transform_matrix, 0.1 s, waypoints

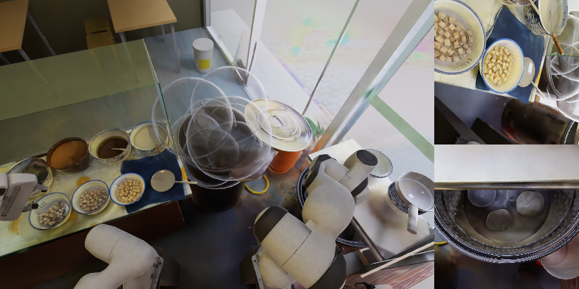R 239 -576 291, 3 -10 -99, -94 -34 0, 77. L 172 626 397, 28 -59 -75, 50 -58 64, 76. Camera -154 -25 1219, 56 -2 -83, -2 -100 1
right matrix: 0.342 -0.939 0.033 0.239 -0.934 -0.344 -0.097 -0.576 0.103 0.002 -0.995 0.291; gripper: 0.077
left matrix: 0.821 0.496 0.283 0.172 0.556 -0.582 -0.593 0.626 -0.129 0.644 -0.754 0.397; gripper: 0.076

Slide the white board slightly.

right matrix: 0.348 -0.937 0.035 0.238 -0.932 -0.349 -0.100 -0.575 0.106 0.002 -0.994 0.292
left matrix: 0.817 0.475 0.327 0.161 0.570 -0.582 -0.580 0.653 -0.085 0.660 -0.746 0.412; gripper: 0.078
